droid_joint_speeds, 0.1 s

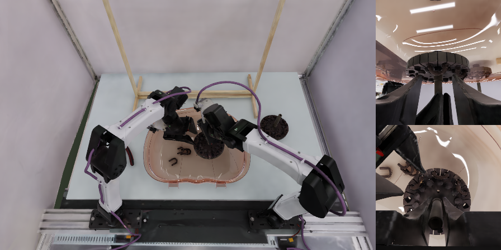R joints 44 85 68 -31 8 8, 286 -51 175, 57 37 -73, 55 -83 1, 15. L joints -35 111 95 -68 18 -113, 288 10 150, -7 -31 -95, 98 -21 0, 43. Camera -160 -7 976, 52 3 -85, 1 -100 -4

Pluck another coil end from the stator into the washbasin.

[0.00, 0.00, 0.00, 0.00, 0.00, 0.00, 1.00, -0.01, 0.01, -0.08, 0.10, 0.00, -0.01, 0.49]
